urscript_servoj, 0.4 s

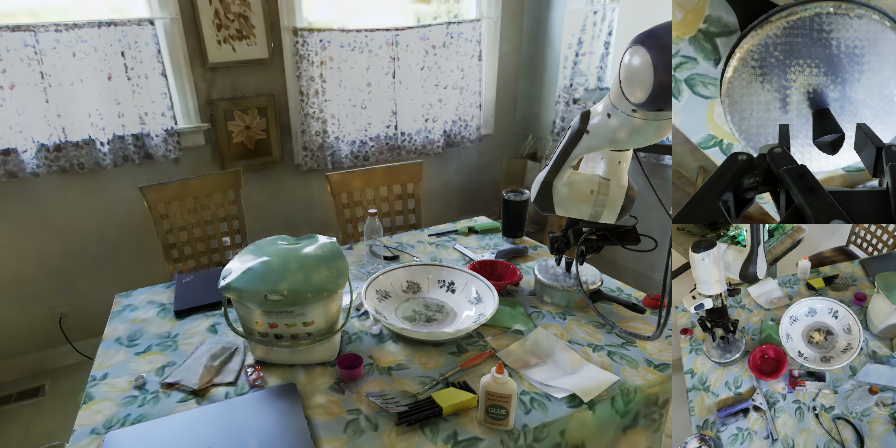R joints -36 29 -17 -118 27 165 -19, 382 -550 99, 19 -28 -94, 82 58 0, 51. Camera 160 554 629, 64 -68 -37, -75 -66 -7
servoj([-0.6285, 0.5088, -0.3053, -2.0578, 0.4748, 2.8810, -0.3334])
rq_move(106)

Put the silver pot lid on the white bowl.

servoj([-0.6416, 0.5312, -0.2903, -2.0421, 0.4847, 2.8908, -0.3429])
rq_move(107)
